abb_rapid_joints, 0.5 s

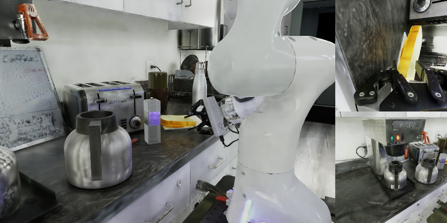R joints -42 15 -21 -151 114 118 -68, 359 -336 40, 90 -5 -42, 42 -10 90, 45. Camera -99 511 313, 54 -81 -23, -83 -55 0
MoveAbsJ [-41.6,14.5,-20.8,-151.3,113.7,118.1,-68.5], vmax, fine, tool0;
g_MoveTo 45.1;

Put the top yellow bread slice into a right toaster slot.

MoveAbsJ [-41.6,14.2,-20.9,-151.3,113.0,118.4,-68.2], vmax, fine, tool0;
g_MoveTo 0.3;
